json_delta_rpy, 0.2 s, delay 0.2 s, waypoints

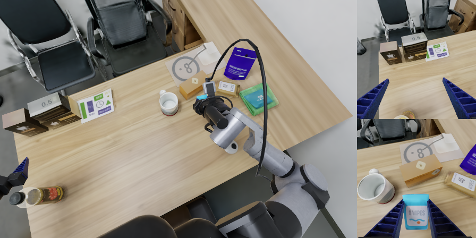R 438 -376 167, 75 -13 -65, -20 -98 -3, 43. L 442 321 329, 80 -20 -56, -25 -97 -1, 103. Camera 164 -129 892, 30 -14 -94, -43 -90 -1

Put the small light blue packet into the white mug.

{"right": {"position": {"x": 36.2, "y": 54.3, "z": 19.3}, "rotation": {"roll": -2.7, "pitch": -11.4, "yaw": 2.7}, "grip": 0.31}}
